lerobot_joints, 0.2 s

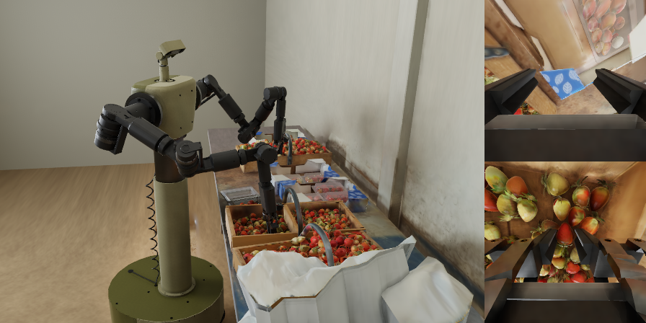R joints -24 83 35 -51 48 90 0, 555 -203 30, 14 1 -99, 56 -83 7, 28. L joints -126 -80 112 -112 -34 140 -40, 398 415 118, -4 -1 -100, 1 -100 1, 78. Camera 951 -1611 857, -33 88 -34, 94 35 0
{"right_j1.pos": -23.9, "right_j2.pos": 83.3, "right_j3.pos": 34.9, "right_j4.pos": -51.0, "right_j5.pos": 47.8, "right_j6.pos": 90.2, "right_j7.pos": 0.2, "right_grip.pos": 36, "left_j1.pos": -126.0, "left_j2.pos": -79.6, "left_j3.pos": 111.6, "left_j4.pos": -111.5, "left_j5.pos": -34.4, "left_j6.pos": 140.0, "left_j7.pos": -39.5, "left_grip.pos": 100}

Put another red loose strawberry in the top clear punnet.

{"right_j1.pos": -24.1, "right_j2.pos": 82.5, "right_j3.pos": 35.1, "right_j4.pos": -52.0, "right_j5.pos": 48.2, "right_j6.pos": 90.3, "right_j7.pos": 0.8, "right_grip.pos": 27, "left_j1.pos": -125.7, "left_j2.pos": -79.5, "left_j3.pos": 111.5, "left_j4.pos": -111.9, "left_j5.pos": -34.5, "left_j6.pos": 140.1, "left_j7.pos": -39.5, "left_grip.pos": 100}
